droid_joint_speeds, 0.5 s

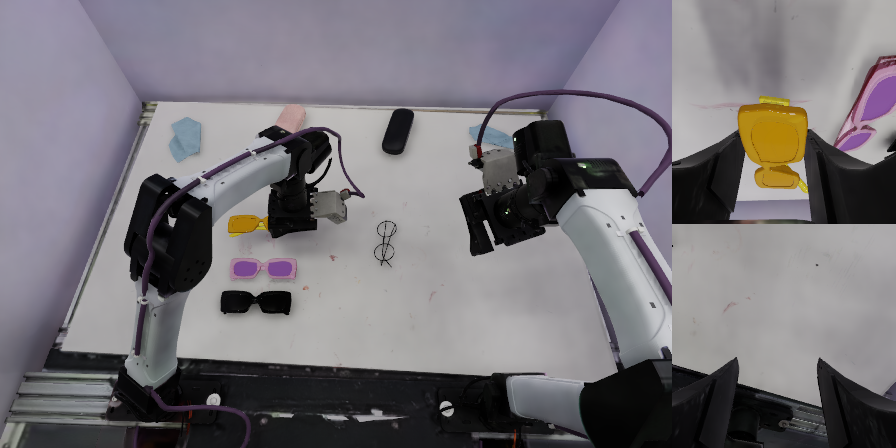R joints 3 80 74 -66 -6 -17, 267 -284 173, 30 12 -95, 36 -93 0, 64. L joints -31 127 105 -70 0 55, 359 123 52, -3 2 -100, -100 -6 3, 47. Camera -46 -12 778, 49 1 -87, 3 -100 0

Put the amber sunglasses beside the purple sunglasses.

[0.00, 0.00, 0.00, 0.00, 0.00, 0.00, 0.26, 0.00, 0.02, -0.07, 0.09, 0.00, 0.00, 0.98]
